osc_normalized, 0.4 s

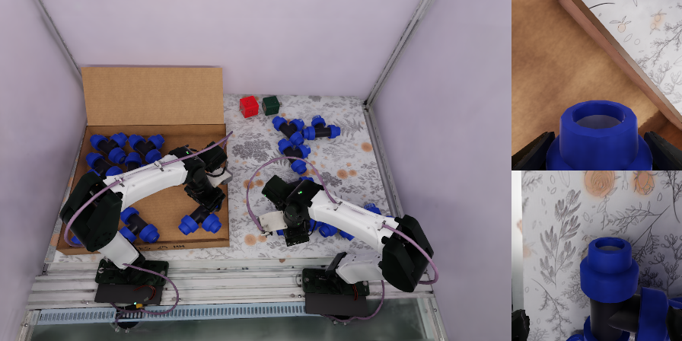R 145 -152 95, 9 -4 -100, 95 29 8, 87. L 205 91 95, -2 -22 -98, -60 -78 19, 56. Camera -182 3 989, 50 -5 -87, 3 -100 7

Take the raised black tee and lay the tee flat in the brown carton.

[0.023, -0.002, -0.187, 0.005, 0.002, 0.013, -0.85, -0.001, 0.000, -0.160, 0.000, 0.000, 0.000, 0.15]
